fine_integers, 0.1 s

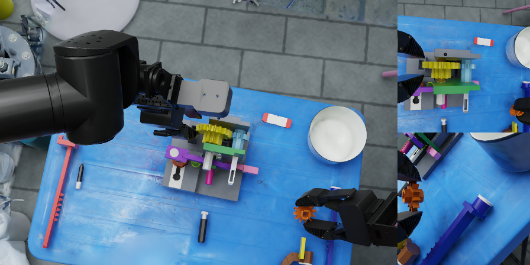R 235 -201 63, 10 66 -74, -81 -38 -44, 42. L 387 17 150, -6 -34 -94, -98 19 -1, 23. Camera 172 0 1089, 21 0 -98, 1 -100 0
23547,-20133,6272,-21380,11622,3208,4221,38651,1703,14951,18186,-22046,3306,2345

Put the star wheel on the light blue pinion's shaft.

23287,-18012,7644,-20884,10099,-349,0,38873,2213,16558,18195,-22043,3386,2394
